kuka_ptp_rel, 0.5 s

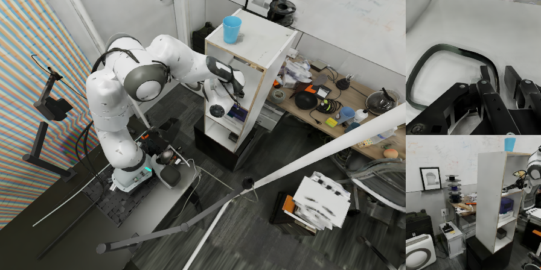R joints -18 17 0 -126 122 145 34, 656 -139 15, 85 24 -47, 27 -96 0, 26. Camera -24 -474 849, 35 30 -89, 65 -76 0

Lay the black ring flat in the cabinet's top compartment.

PTP_REL {A1 -1.64, A2 -11.76, A3 -2.28, A4 -9.79, A5 -7.42, A6 -1.56, A7 5.31}
GRIP(36.0)
